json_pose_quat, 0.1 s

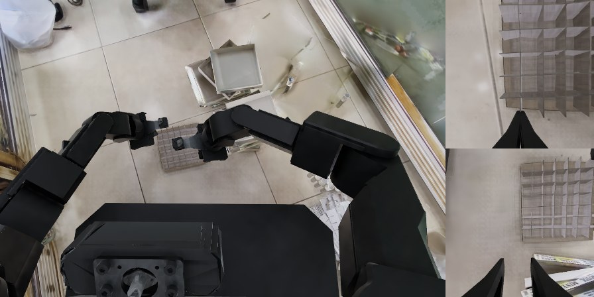R 344 19 155, -8 34 -94, 97 23 0, 25. L 429 188 66, 22 -33 -92, -97 -21 -15, 0. Camera 112 -45 934, 30 1 -95, 2 -100 0
{"right": {"position": [0.344, 0.019, 0.155], "rotation": [0.136, -0.612, -0.771, -0.110], "gripper": 0.025}, "left": {"position": [0.429, 0.188, 0.066], "rotation": [0.058, 0.754, -0.625, 0.194], "gripper": 0.000}}

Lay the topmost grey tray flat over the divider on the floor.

{"right": {"rotation": [0.137, -0.612, -0.771, -0.110], "gripper": 0.026}, "left": {"position": [0.425, 0.181, 0.067], "rotation": [0.067, 0.757, -0.620, 0.197]}}
